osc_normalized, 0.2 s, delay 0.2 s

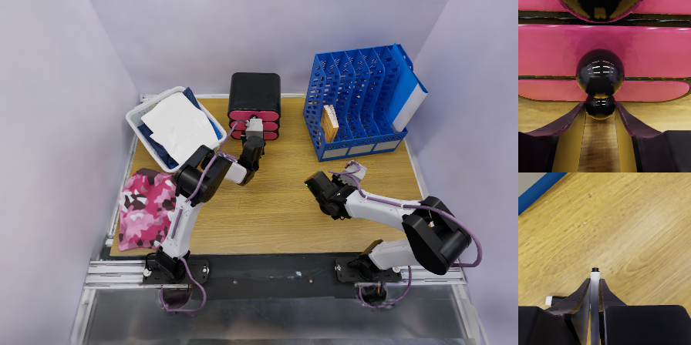R 260 -246 64, 68 -50 -54, -59 -80 -1, 9. L 503 55 38, 97 -6 -25, -5 -100 3, 30. Camera -170 42 962, 49 0 -87, -1 -100 0

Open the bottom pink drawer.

[0.000, 0.000, 0.000, 0.000, 0.000, 0.000, 0.97, -0.146, 0.023, 0.000, -0.004, -0.001, 0.013, 0.61]
